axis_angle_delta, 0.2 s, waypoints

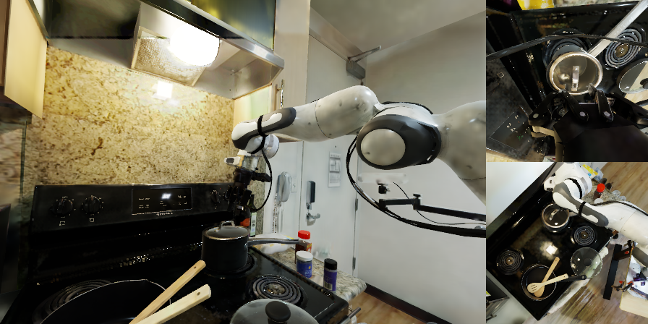R 720 -159 191, 14 22 -97, -86 51 0, 52. Camera 351 498 373, 46 -89 1, -89 -45 5

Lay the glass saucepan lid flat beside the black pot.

position: 0.5 0.3 0.0; rotation: -0.31 0.16 -0.94 0.8; gripper: 5.1
